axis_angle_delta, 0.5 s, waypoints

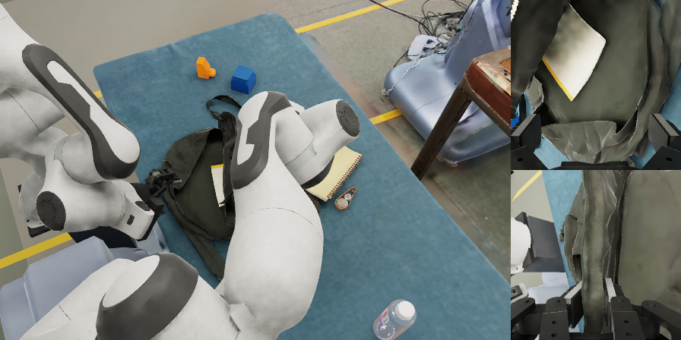R 397 -2 221, -41 49 -77, 77 -26 -58, 14. L 217 30 150, 62 26 -74, -69 -28 -67, 85. Camera 172 -516 1048, 25 48 -84, 89 -45 0

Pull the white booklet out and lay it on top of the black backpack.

right position: -0.5 0.2 -0.3; gripper: 0.0
left position: 2.2 -0.9 -2.2; rotation: 0.13 -0.30 -0.94 4.0; gripper: 5.5
